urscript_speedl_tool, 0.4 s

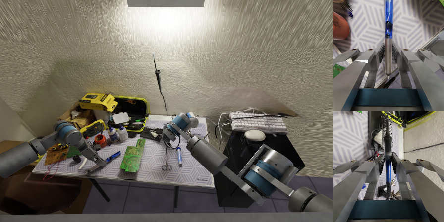R -18 745 611, -7 75 66, 15 -65 75, 19. L -372 823 452, 13 98 12, 64 1 -77, 21. Base. Camera 844, -1 69 73, 100 1 0

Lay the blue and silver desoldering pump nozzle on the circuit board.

speedl(in_tool([-0.061, 0.011, -0.059, -0.02, 0.02, 0.00]), a=5) # right
rq_move(255) # right
speedl(in_tool([0.020, 0.029, -0.105, 0.09, -0.08, -0.71]), a=5) # left
rq_move(255) # left
set_base([0.000, 0.000, 0.002])
